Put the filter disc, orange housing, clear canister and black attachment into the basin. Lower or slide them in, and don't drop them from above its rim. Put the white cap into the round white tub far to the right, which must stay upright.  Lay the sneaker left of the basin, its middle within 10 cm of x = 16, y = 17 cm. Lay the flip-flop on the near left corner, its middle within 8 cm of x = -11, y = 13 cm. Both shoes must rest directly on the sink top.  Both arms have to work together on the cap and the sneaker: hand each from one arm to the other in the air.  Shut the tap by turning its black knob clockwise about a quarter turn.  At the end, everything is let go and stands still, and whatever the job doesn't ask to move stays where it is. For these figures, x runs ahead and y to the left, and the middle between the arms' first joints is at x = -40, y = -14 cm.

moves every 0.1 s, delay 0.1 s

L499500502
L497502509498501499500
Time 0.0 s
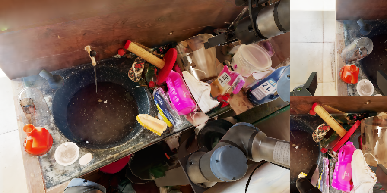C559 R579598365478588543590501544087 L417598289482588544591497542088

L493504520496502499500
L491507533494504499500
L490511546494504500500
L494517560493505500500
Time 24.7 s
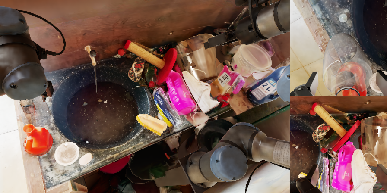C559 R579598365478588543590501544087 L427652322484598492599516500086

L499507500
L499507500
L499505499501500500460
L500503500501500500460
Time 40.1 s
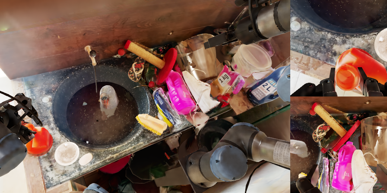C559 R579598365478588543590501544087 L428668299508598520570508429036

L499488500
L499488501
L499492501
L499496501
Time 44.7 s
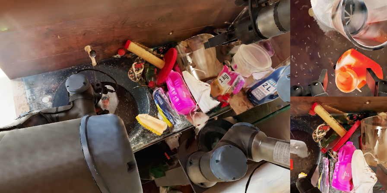C559 R579598365478588543590501544087 L483711334520598503593482468060

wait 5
L499496500
L499491500
L498487500
L497486501
L497486501500500501466
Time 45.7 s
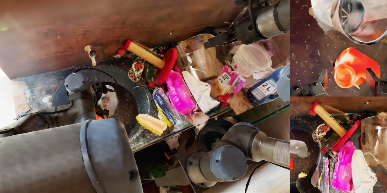C559 R579598365478588543590501544087 L482708333520598503593482468060

L497486501500500501466
L498486501500500501467
L499486501500500500484
L499490501
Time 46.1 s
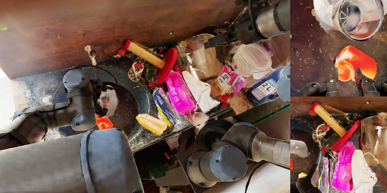C559 R579598365478588543590501544087 L482703333519598502593483468026

L499495501
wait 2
L496496496
L485488484499498502500
L471478465498495504500
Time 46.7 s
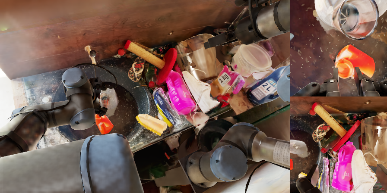C559 R579598365478588543590501544087 L480701331519598502593483469026

L460471446497492507500
L456469429496490508500
L458471417494490508500
L463476410493489508500
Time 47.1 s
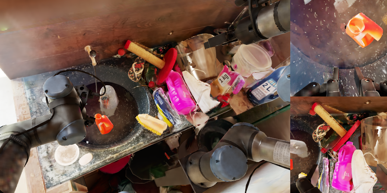C559 R579598365478588543590501544087 L467692312511599499597489479026

L472484410493490508500
L481492416494490507500
L489498427494492506500
L494501444495493504500
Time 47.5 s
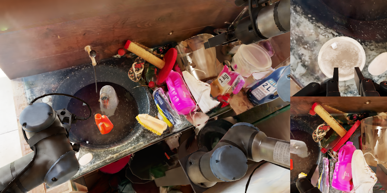C559 R579598365478588543590501544087 L458687281502600492600497492026

L497502465496496503500
L499501485
L500500496
hold
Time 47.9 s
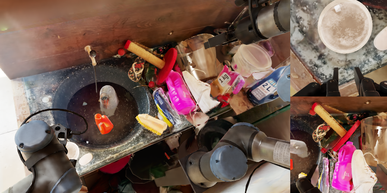C559 R579598365478588543590501544087 L457687269500599488600500497026

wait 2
L500506500
L500512500
L500517500
L500516500
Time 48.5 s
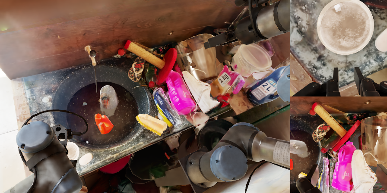C559 R579598365478588543590501544087 L457690269500599488600500497026

L500515500
L500515500
L500512501
L501510502
